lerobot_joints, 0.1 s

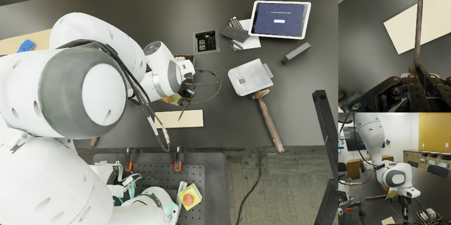R joints 7 30 -17 -134 -18 157 35, 452 -121 142, -14 -24 -96, 41 87 -28, 10. Camera 147 -203 954, 28 20 -94, 3 -98 -20
{"j1.pos": 7.1, "j2.pos": 30.3, "j3.pos": -16.6, "j4.pos": -134.3, "j5.pos": -18.1, "j6.pos": 156.5, "j7.pos": 34.9, "grip.pos": 11}

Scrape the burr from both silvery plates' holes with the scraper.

{"j1.pos": 10.3, "j2.pos": 30.2, "j3.pos": -17.8, "j4.pos": -140.6, "j5.pos": -12.8, "j6.pos": 164.3, "j7.pos": 47.9, "grip.pos": 0}
